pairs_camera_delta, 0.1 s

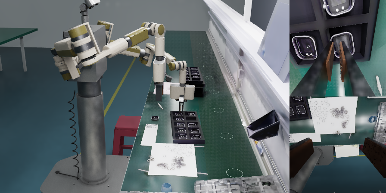R 69 -6 1553, 2 95 33, -13 33 -94, 84. L 232 88 2146, -1 94 35, -99 -6 15, 9. Camera 869, 0 -94 -34

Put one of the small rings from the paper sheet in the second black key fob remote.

R: position x=+1 y=-1 z=+2 | L: position x=+37 y=-8 z=+12 rotation rx=-0.4 ry=+0.3 rz=-0.1 grip=-1
